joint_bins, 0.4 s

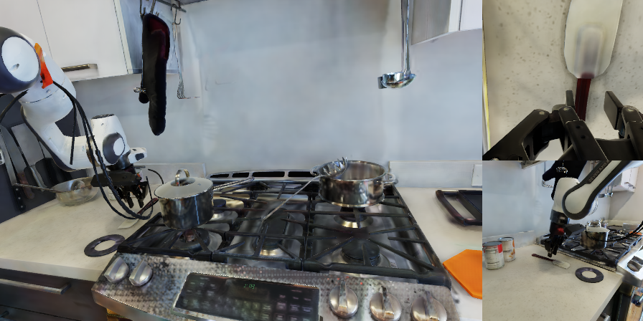R joints 17 12 16 -124 -8 151 7, 335 -525 46, 12 -21 -97, 86 51 -1, 36. Camera -593 -25 438, 61 -74 -26, -79 -61 -10

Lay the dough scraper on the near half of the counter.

129 137 126 130 123 136 132 103
